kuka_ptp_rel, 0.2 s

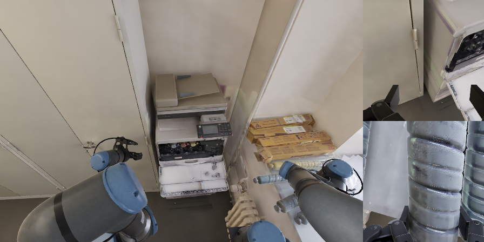R joints -129 -86 -138 -46 90 31, 187 -627 66, 0 1 -100, -95 -33 0, 59. L joints -60 -84 -150 -6 58 42, 468 267 133, 62 -24 -74, -36 -93 0, 87. Camera -106 16 983, 69 -3 -72, -5 -100 0

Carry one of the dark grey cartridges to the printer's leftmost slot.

R: PTP_REL {A1 -0.08, A2 1.52, A3 1.11, A4 -2.61, A5 0.01, A6 -0.08}
R: GRIP(18.7)
